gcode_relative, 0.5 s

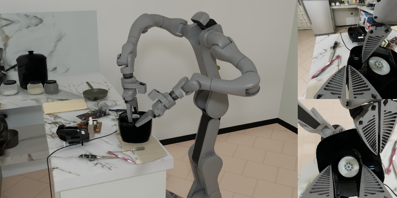R 454 88 149, -11 -1 -99, 63 78 -7, 86. L 461 190 144, 74 -21 -64, -27 -96 0, 4. Camera 960 1750 887, -32 -88 -34, -94 34 0

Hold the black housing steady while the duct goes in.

T1 G91 G1 X-3.8 Y1.4 Z-5.5 A1.4 B-0.5 C2.9 S45.8
T2 G91 G1 X0.0 Y0.3 Z-0.2 A0.0 B0.0 C0.0 S0.0
